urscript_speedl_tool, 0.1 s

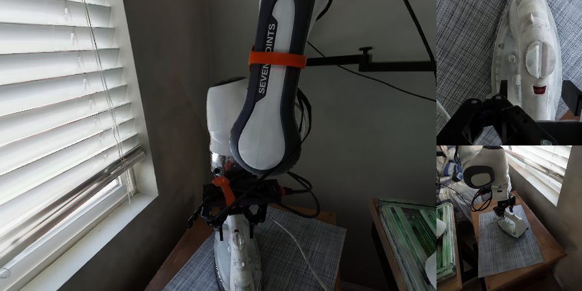R 15 400 438, 0 100 -1, -100 0 -4, 63. Camera 509, -2 37 93, 100 6 0

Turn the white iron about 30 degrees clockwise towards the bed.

speedl(in_tool([0.002, -0.003, 0.005, 0.00, 0.00, 0.00]), a=5)
rq_move(84)
